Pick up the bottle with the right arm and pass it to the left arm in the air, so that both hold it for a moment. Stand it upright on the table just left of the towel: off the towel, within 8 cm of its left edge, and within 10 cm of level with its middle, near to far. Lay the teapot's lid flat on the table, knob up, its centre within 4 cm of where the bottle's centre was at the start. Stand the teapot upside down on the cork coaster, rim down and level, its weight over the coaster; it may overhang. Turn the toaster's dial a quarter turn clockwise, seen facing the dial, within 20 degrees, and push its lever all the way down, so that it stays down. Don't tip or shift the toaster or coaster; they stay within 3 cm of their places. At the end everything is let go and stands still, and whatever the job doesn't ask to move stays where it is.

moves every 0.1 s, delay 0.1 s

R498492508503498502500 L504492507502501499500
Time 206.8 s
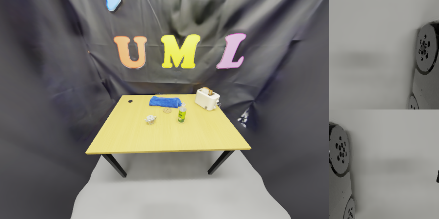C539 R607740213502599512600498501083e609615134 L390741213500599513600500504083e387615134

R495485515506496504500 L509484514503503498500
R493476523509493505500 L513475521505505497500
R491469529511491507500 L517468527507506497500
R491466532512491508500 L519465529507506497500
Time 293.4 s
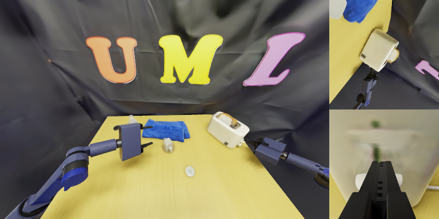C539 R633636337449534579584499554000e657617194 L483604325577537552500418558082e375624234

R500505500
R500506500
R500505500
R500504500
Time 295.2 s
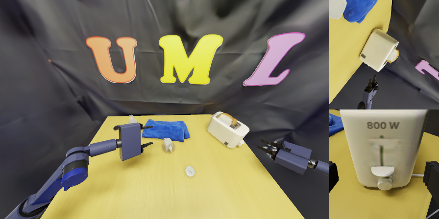C539 R642624323449535579584500555068e662613182 L483604325577537552500418558082e375624234

R506491490500500500508
R501499498
hold
hold
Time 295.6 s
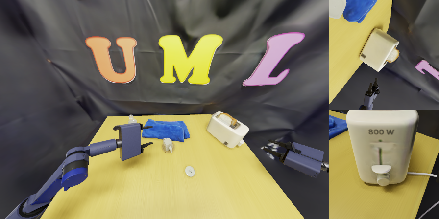C539 R644622322448534578583499556082e665613181 L482605325576537553499418558082e376625232

hold
hold
hold
hold
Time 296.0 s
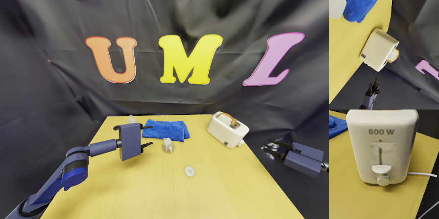C539 R644622322448534578583500556082e665613181 L482605325576537553499418558082e376625232

hold
hold
hold
hold
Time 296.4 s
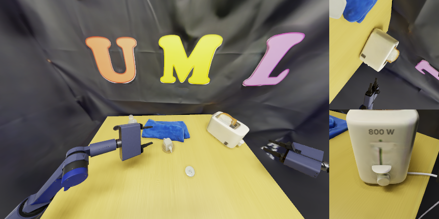C539 R644622322448534578583500556082e665613181 L482605325576537553499418558082e376625232

hold
hold
hold
hold
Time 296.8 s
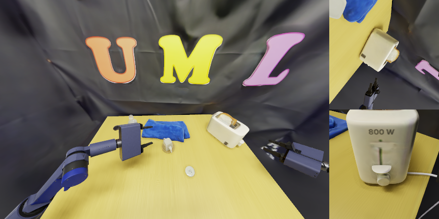C539 R644622322448534578583500556082e665613181 L482605325576537553499418558082e376625232

done
